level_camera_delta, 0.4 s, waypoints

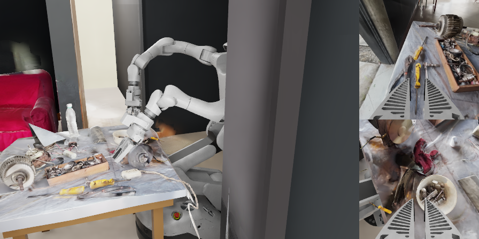R -293 706 1847, -4 96 -28, -99 0 14, 25. L -291 664 1306, -60 74 -29, -44 0 90, 34. Base. Camera 800, 0 34 94, 100 0 0

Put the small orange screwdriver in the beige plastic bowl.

R559499514499451500502 L500500500500500500502
